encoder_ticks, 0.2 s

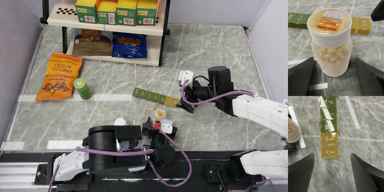R joints 16 82 33 3 -39 -40, 284 -130 77, 34 76 -56, 94 -34 11, 68. L joints -83 132 43 70 -74 -16, 205 -45 19, 99 -13 -9, -13 -99 -2, 77. Camera -52 32 755, 45 -2 -89, -1 -100 2
2230,2986,2419,2083,1605,1599,68,1101,3545,2540,2842,1205,1868,77

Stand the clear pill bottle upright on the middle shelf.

2213,3010,2414,2120,1549,1563,68,1101,3545,2540,2842,1205,1868,78
